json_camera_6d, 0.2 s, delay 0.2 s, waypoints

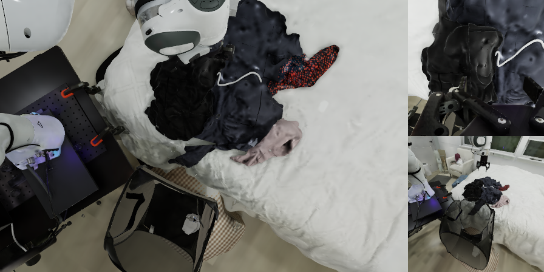R 12 -240 771, 2 1 100, 98 20 -2, 87. Camera 1136, 0 -3 -100
{"arm": {"position": [0.012, -0.240, 0.771], "rotation": [0.197, -0.980, 0.005, 0.980, 0.196, -0.024], "gripper": 0.087}}

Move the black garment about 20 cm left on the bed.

{"arm": {"position": [0.020, -0.252, 0.777], "rotation": [0.224, -0.974, 0.033, 0.975, 0.224, -0.012], "gripper": 0.087}}
